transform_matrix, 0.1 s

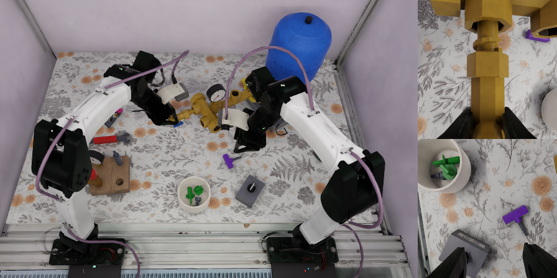R 257 -113 194, -5 40 -91, 99 -10 -10, 42. L 357 72 161, 6 -53 -85, -85 -47 23, 22. Camera -161 4 956, 49 -4 -87, -1 -100 4
right matrix: 0.135 0.990 -0.048 0.257 0.909 -0.105 0.404 -0.113 0.395 -0.098 -0.913 0.194; gripper: 0.042
left matrix: 0.523 -0.850 0.064 0.357 -0.706 -0.475 -0.525 0.072 0.477 0.230 -0.848 0.161; gripper: 0.022

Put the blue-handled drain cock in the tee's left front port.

right matrix: 0.135 0.990 -0.047 0.257 0.909 -0.104 0.403 -0.113 0.394 -0.097 -0.914 0.194; gripper: 0.044
left matrix: 0.525 -0.849 0.068 0.362 -0.705 -0.477 -0.525 0.064 0.478 0.227 -0.848 0.161; gripper: 0.000
